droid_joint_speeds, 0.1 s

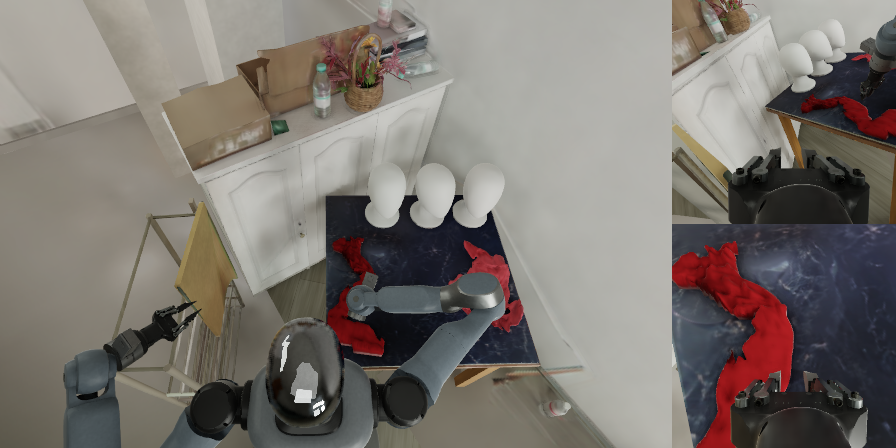R joints -147 -44 88 121 145 20 71, 419 -199 61, 38 -18 -91, -39 -92 2, 29. L joints 136 -52 -124 -130 -53 15 65, 273 347 363, 70 -52 -49, -70 -64 -31, 27. Camera -109 -36 1384, 55 -3 -83, -2 -100 2

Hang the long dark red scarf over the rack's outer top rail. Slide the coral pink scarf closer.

[0.35, 0.36, -0.10, 0.27, -0.16, -0.70, -0.05, 0.71, 0.01, 0.73, 0.05, -0.14, 0.60, -0.47, -0.14, 0.75]
